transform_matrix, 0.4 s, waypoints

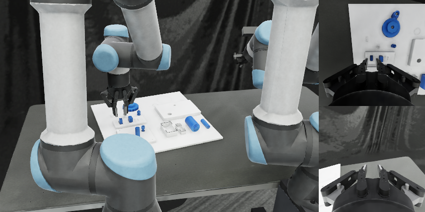R 520 -266 190, 75 -18 -64, -22 -97 1, 34. L 477 222 65, 1 0 -100, 14 -99 0, 26. Camera -603 313 661, 86 -19 -47, -21 -98 0
right matrix: 0.621 -0.224 0.751 0.520 -0.135 -0.975 -0.179 -0.266 0.772 0.010 -0.636 0.190; gripper: 0.034
left matrix: 0.990 0.139 0.005 0.477 0.139 -0.990 0.003 0.222 0.006 -0.002 -1.000 0.065; gripper: 0.026

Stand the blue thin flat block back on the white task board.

right matrix: 0.621 -0.224 0.751 0.520 -0.135 -0.975 -0.179 -0.266 0.772 0.010 -0.635 0.190
left matrix: 0.990 0.140 0.004 0.477 0.140 -0.990 0.003 0.223 0.004 -0.003 -1.000 0.039
